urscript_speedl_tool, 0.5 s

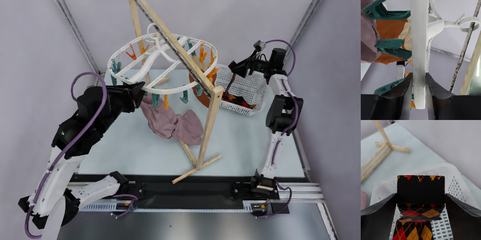R 284 751 771, -85 13 51, 53 22 82, 74. L -137 494 420, 29 26 92, -7 -95 30, 19. Camera 967, -1 86 51, 100 2 0

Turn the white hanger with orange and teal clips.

speedl(in_tool([0.055, 0.012, -0.020, -0.08, 0.21, -0.01]), a=5) # right
rq_move(158) # right
speedl(in_tool([0.028, 0.010, -0.011, 0.03, -0.07, 0.01]), a=5) # left
rq_move(209) # left
